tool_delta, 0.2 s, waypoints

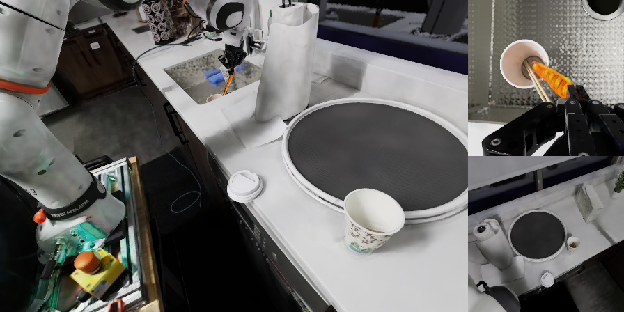R -80 412 978, -27 93 25, 85 11 52, 6. Camera 476, -11 68 73, 99 16 0

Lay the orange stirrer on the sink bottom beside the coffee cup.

R506518439502500500495
